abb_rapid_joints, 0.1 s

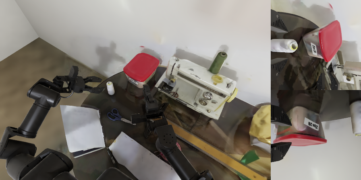R joints -44 -13 67 -86 46 20 13, 589 194 121, 73 66 -18, 16 8 98, 40. L joints 15 53 34 -106 32 39 -53, 480 438 124, 70 -48 -53, -57 -82 -1, 61. Camera 123 -20 899, 46 28 -84, 50 -86 -1
T_ROB_R: MoveAbsJ [-44.0,-13.2,67.1,-85.6,45.8,19.6,13.1], vmax, fine, tool0;
T_ROB_R: g_MoveTo 40.1;
T_ROB_L: MoveAbsJ [14.8,53.4,34.5,-105.6,32.1,38.7,-53.4], vmax, fine, tool0;
T_ROB_L: g_MoveTo 61.0;

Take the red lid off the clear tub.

T_ROB_R: MoveAbsJ [-45.0,-12.0,67.6,-83.2,45.9,18.7,12.4], vmax, fine, tool0;
T_ROB_R: g_MoveTo 40.2;
T_ROB_L: g_MoveTo 62.1;
